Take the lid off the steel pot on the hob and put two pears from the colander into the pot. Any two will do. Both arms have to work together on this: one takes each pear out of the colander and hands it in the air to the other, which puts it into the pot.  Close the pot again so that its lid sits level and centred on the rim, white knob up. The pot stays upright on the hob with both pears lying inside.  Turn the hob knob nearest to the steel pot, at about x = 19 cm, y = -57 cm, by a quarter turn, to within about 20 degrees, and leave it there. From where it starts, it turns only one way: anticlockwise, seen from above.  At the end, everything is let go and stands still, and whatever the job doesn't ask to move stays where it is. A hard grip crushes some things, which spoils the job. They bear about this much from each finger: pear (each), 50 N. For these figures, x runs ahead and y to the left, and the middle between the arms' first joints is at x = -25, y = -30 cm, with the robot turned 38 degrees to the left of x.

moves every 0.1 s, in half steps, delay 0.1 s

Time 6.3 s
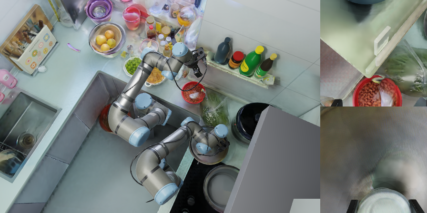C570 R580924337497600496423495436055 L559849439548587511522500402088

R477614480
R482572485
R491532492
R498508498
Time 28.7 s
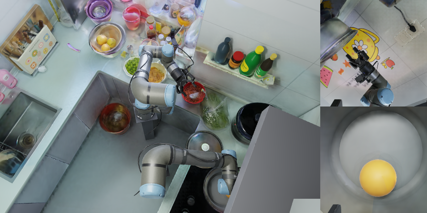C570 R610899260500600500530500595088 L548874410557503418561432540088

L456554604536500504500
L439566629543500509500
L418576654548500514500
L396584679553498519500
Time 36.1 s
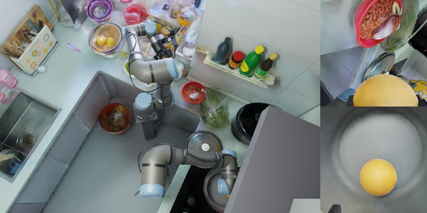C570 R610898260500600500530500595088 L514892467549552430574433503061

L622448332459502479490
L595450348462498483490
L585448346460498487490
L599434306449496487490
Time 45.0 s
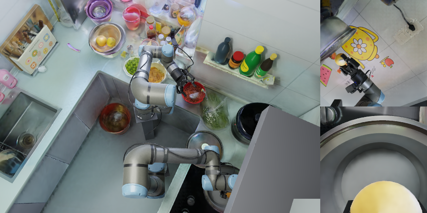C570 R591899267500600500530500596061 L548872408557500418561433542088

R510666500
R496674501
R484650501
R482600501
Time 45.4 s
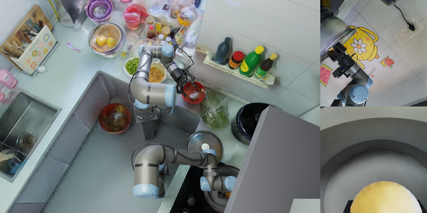C570 R592927267500600500530500596061 L548872408557500418561433542088

R490548500
R496512499
hold
hold
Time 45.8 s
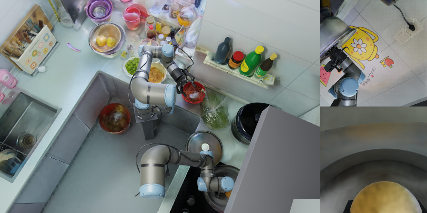C570 R590936267500600500530500596061 L548872408557500418561433542088

hold
R500502500500500500527
R500502500500500500527
R500500500500500500527
R500500500500500500521
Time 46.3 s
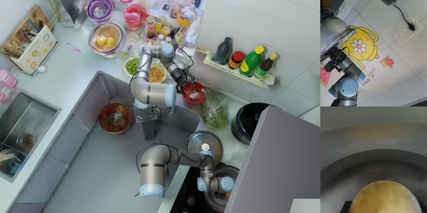C570 R590936267500600500530500596073 L548872408557500418561433542088

R500500500500500500508
hold
hold
R504486501
R510444500
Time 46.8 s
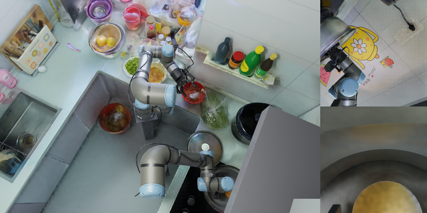C570 R590936267500600500530500596088 L548872408557500418561433542088

R516390499
R514344500
R500330500
R488344500
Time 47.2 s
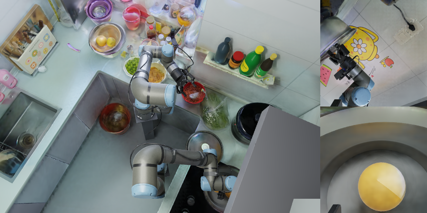C570 R592916267500600500530500596088 L548872408557500418561433542088

R486392500
R492448501
R498486500
hold
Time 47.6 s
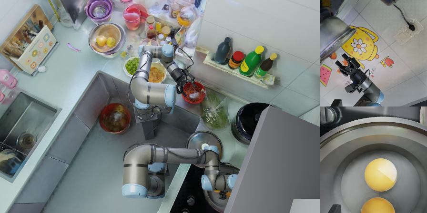C570 R590899267500600500530500596088 L548872408557500418561433542088

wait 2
R504500513
R507504544
R509510591
R505518633
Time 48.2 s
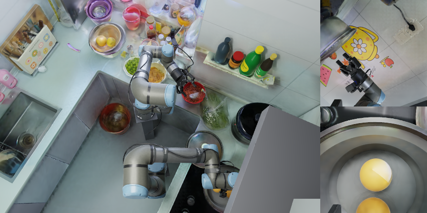C570 R591899272500600500530500596088 L548872408557500418561433542088

R496522664
R483526680
R466528683
R454528675
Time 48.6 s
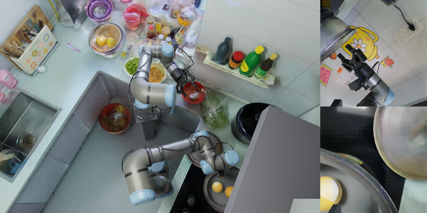C570 R589903301500600500530500596088 L548872408557500418561433542088

R442526658
R441522632
R448518599
R465512559
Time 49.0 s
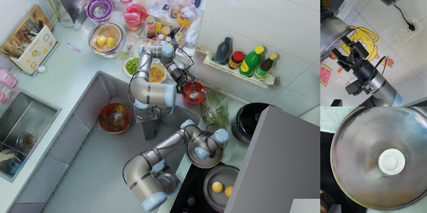C570 R580907329500600500530500596088 L548872408557500418561433542088

R483506526
R495502505
hold
hold
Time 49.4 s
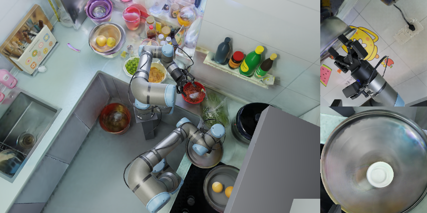C570 R577908334500600500530500596088 L548872408557500418561433542088

hold
R502518502
R509560508
R512614512
R507652509
R494658499
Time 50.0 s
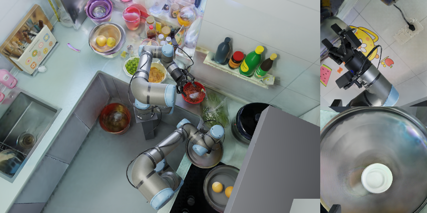C570 R578921335500600500530500596088 L548872408557500418561433542088

R485636491
R486590489
R493540495
R498510500
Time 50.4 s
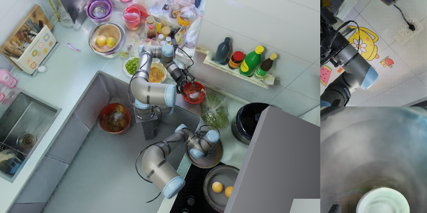C570 R576943334500600500530500596088 L548872408557500418561433542088

hold
hold
hold
R500502500500500500460
R500500500500500500460
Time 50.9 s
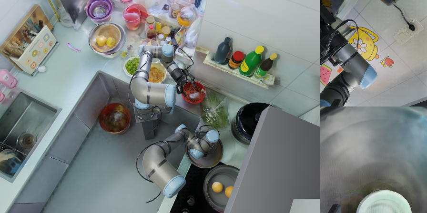C570 R576943334500600500530500596088 L548872408557500418561433542088

R500500500500500500460
R500500500500500500460
R500500500500500500460
R500500500502500500460
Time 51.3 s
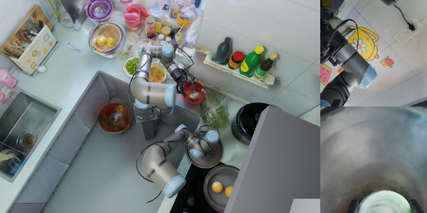C570 R576944334500600500530500596055 L548872408557500418561433542088

R500500500500500500460
R504490503500500500460
R510462510
R521418518
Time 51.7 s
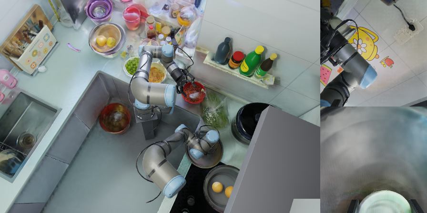C570 R576943334500600500530501596055 L548872408557500418561433542088

R525374523
R519344518
R507326507
R495322495
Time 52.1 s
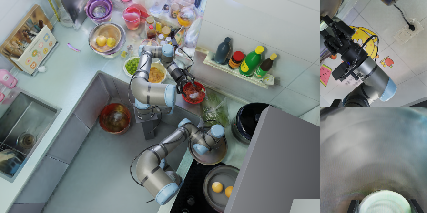C570 R580920338500600499530501596055 L548872408557500418561433542088

R483336483
R479366480
R483412483
R493460493
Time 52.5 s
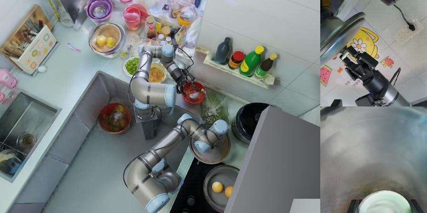C570 R577893335500600500530500596055 L548872408557500418561433542088

R498488498
hold
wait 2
R507498493
R523498475
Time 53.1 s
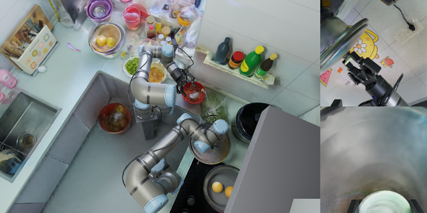C570 R576890334500600500530500596055 L548872408557500418561433542088

R544496447504500501490
R563496416
R575496385506500499490
R577498359
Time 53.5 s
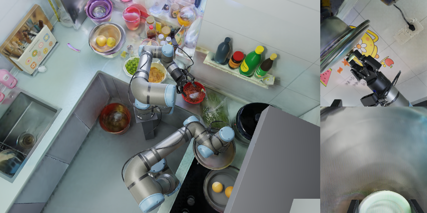C570 R584889323500600501530499595055 L548872408557500418561433542088

R573498336505500497490
R563500322505500497490
R548502317505500495490
R532502325503500494490
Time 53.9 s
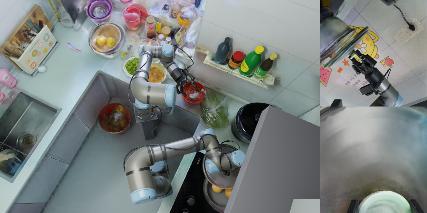C570 R597889293502600504530496595055 L548872408557500418561433542088

R517502343
R507502375501500496490
R501502421
R500500465
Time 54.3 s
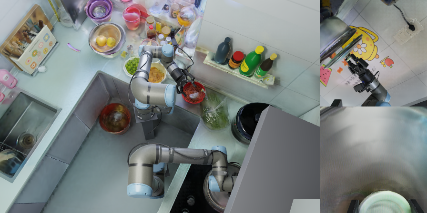C570 R600890267504600505530494595055 L548872408557500418561433542088

R501500492
hold
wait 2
R502522500
R502564500
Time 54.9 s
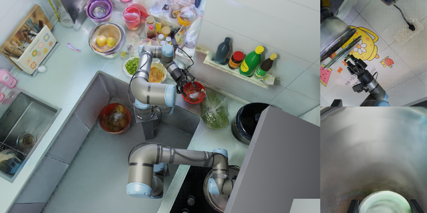C570 R600890264505600505530494595055 L548872408557500418561433542088

R498584500
R498556500
R498518500
hold
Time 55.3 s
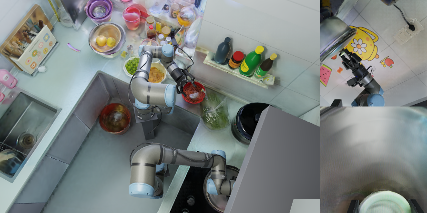C570 R600900264505600505530494595055 L548872408557500418561433542088

hold
hold
R500500500500500500534
R500500500500500500534
R500488500500500500534
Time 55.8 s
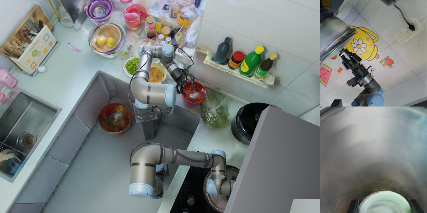C570 R600900264505600505530494595058 L548872408557500418561433542088

R500476500500500500527
R500468500500500500514
R500480500
R500490500
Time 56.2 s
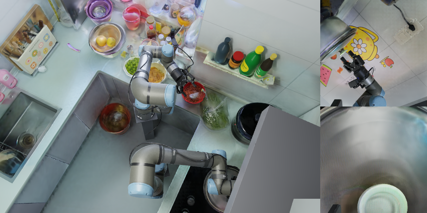C570 R600897264504600505530494595088 L548872408557500418561433542088

hold
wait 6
R474500485
R409500452498500502500
R321508418495500503500
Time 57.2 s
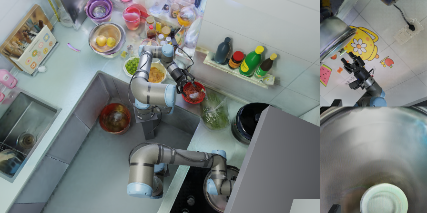C570 R597896262505600505530494595088 L548872408557500418561433542088

R256520407493500505500
R241536425493500507500
R269544452495500507500
R344538477497500506500
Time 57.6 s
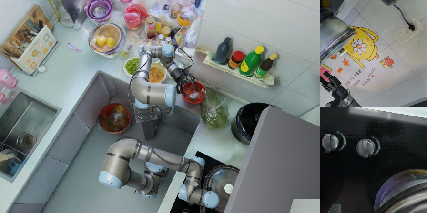C570 R556900248502600501530498595088 L548872408557500418561433542088

R428520492
R482508497
hold
hold
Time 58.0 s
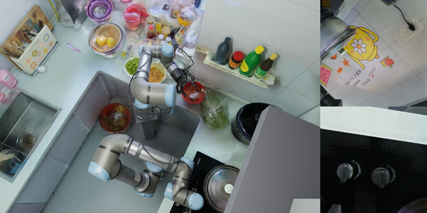C570 R542903246500600501530499595088 L548872408557500418561433542088

hold
R504512499
R517540495
R532578491
R538614490
R536636494500498500500
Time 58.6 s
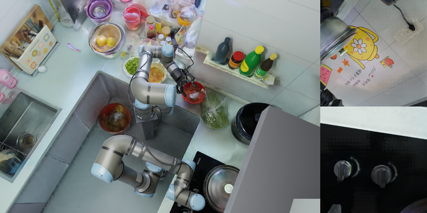C570 R546912245500600500530500596088 L548872408557500418561433542088

R522644500
R509640506
R496622510
R490596508
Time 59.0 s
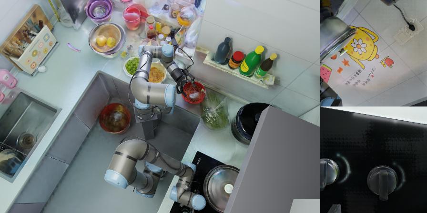C570 R550937245500600500529500596088 L548872408557500418561433542088

R491560507
R495526503
R498506502
hold
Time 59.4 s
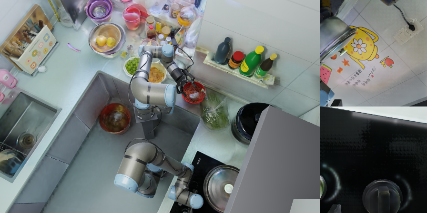C570 R549947246500600500529499596088 L548872408557500418561433542088

hold
hold
R500500500500494500460
R500500500500490500460
R500500500500482500460
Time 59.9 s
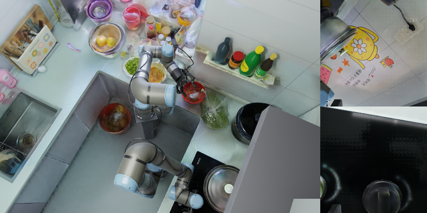C570 R549947246500600500527500596080 L548872408557500418561433542088

R500500500500478500460
R500500502500466500469
R500500502500460500478
R500500502500428500489
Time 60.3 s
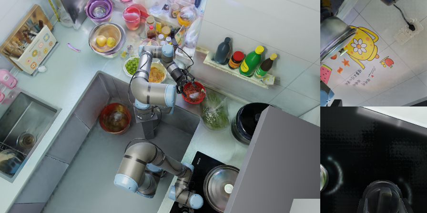C570 R548947246500600500511500599031 L548872408557500418561433542088

R502500500500400500500
R500500500500378500500
R502500500500376500500
R502500500500374500500
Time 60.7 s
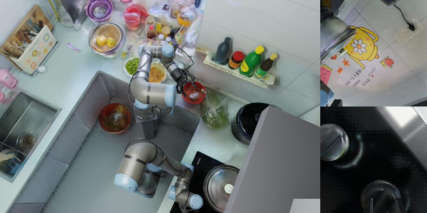C570 R548947246500600500451500587025 L548872408557500418561433542088

R502500500500374500500
R500500500500388500500
R500500500500404500500
R502500500500422500500
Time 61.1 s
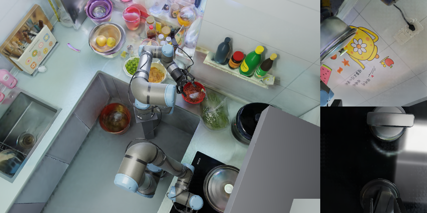C570 R548947246500600499404500529025 L548872408557500418561433542088

R502500500500430500500
R502498500502458500500
R502498500502482500500
R502498500
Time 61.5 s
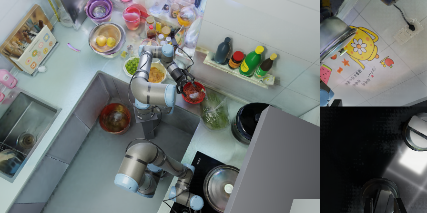C570 R548947246500600500400500492025 L548872408557500418561433542088

hold
hold
R500488502500500500540
R498476502500500500540
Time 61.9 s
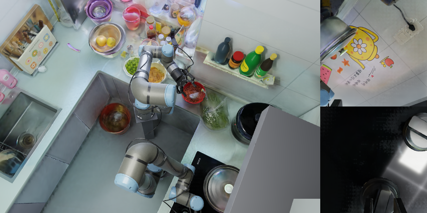C570 R548947246500600500400500492025 L548872408557500418561433542088

R496466501500500500540
R496468499500500500528
R496470499500500500515
R492470499
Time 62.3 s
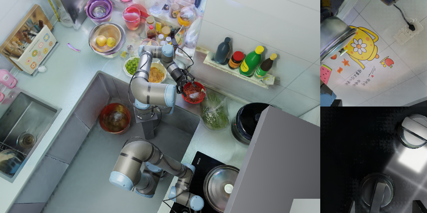C570 R548942246500600500400500492065 L548872408557500418561433542088

R488470500
R486468502
R487470502
R488470500
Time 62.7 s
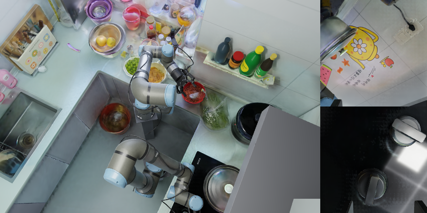C570 R545937247500600500400500492066 L548872408557500418561433542088

R494482499
R498490500
hold
hold
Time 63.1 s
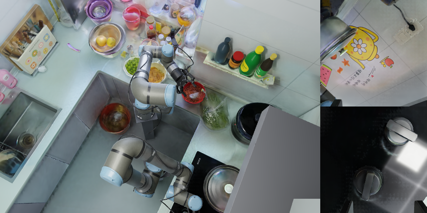C570 R544934247500600500400500492066 L548872408557500418561433542088

hold
hold
hold
hold
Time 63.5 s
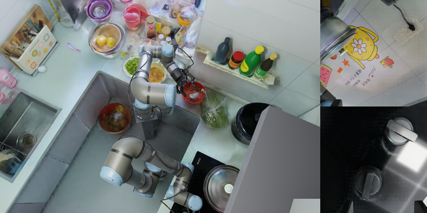C570 R544933247500600500400500492066 L548872408557500418561433542088

hold
hold
hold
hold
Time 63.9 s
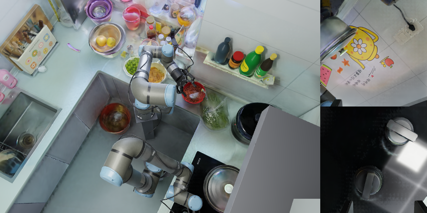C570 R544933247500600500400500492066 L548872408557500418561433542088

hold
hold
hold
hold
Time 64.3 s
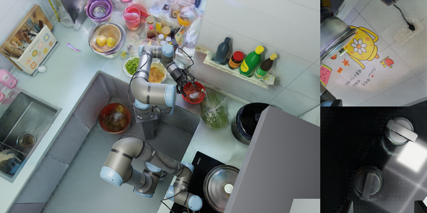C570 R544933247500600500400500492066 L548872408557500418561433542088

done
